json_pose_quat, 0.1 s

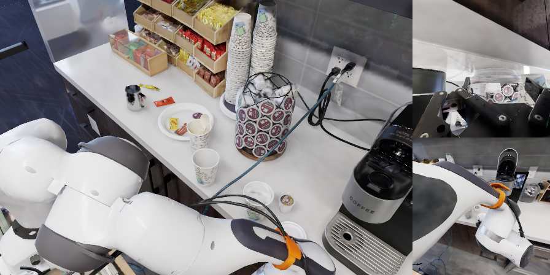R 486 -466 21, 69 55 -47, -63 78 0, 88. Camera 13 -649 863, 48 55 -69, 75 -66 0
{"arm": {"position": [0.486, -0.466, 0.021], "rotation": [0.485, -0.285, 0.809, 0.172], "gripper": 0.088}}

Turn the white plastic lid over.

{"arm": {"position": [0.493, -0.460, 0.021], "rotation": [0.484, -0.285, 0.809, 0.172]}}
